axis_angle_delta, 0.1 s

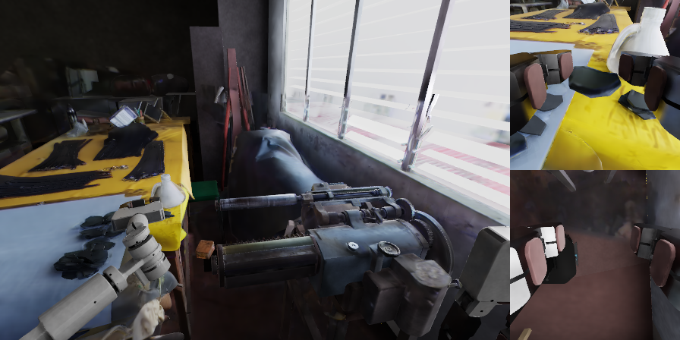R 363 -446 77, 0 0 -100, -5 -100 0, 101. L 946 485 78, 87 41 -29, 42 -91 -3, 66. Base. Head 0 23. Camera 49 0 599, 92 0 -38, 0 -100 -1

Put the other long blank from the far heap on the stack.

right position: 0.0 0.0 0.0; rotation: -0.10 0.57 0.81 0.1
left position: 1.0 -2.2 -0.3; rotation: -0.25 0.07 -0.97 3.7; gripper: 6.6
base: 0.0 0.0 0.0
